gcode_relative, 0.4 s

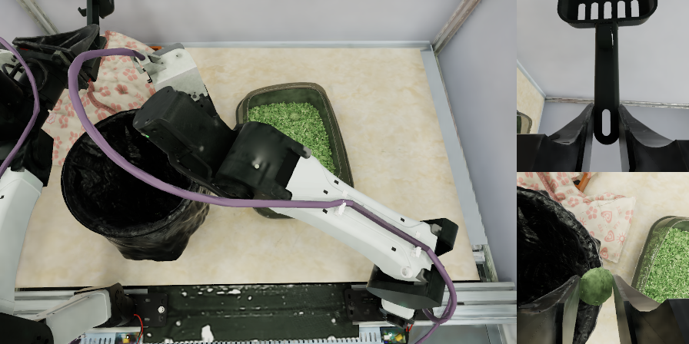R 299 109 316, 75 37 -54, 45 -89 2, 31. L 447 271 370, 97 -26 -2, 3 4 100, 21. Camera 39 3 789, 35 -2 -94, -2 -100 1

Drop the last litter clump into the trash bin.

T1 G91 G1 X-25.8 Y41.9 Z-0.3 A0.9 B-1.3 C5.1 S0.0
T2 G91 G1 X0.0 Y0.0 Z0.0 A0.0 B0.0 C0.0 S0.0
